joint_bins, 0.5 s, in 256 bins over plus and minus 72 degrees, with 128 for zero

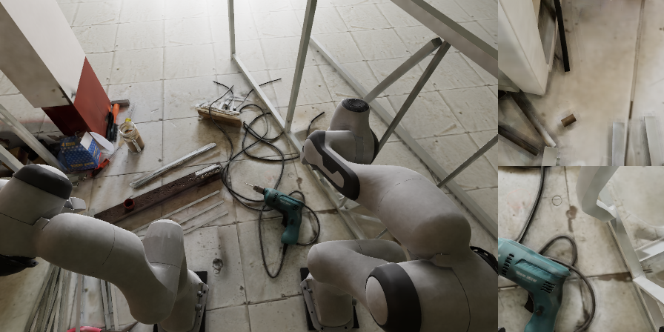R joints 1 -38 0 -159 1 119 45, 323 -253 313, -3 2 -100, 0 -100 -2, 78. L joints 87 28 -25 -134 -9 167 100, 275 727 81, 27 3 -96, 31 -95 6, 27. Camera -186 38 1127, 54 -3 -84, -4 -100 1

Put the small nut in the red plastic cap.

128 128 128 128 128 128 128 255 165 163 100 139 141 120 179 85
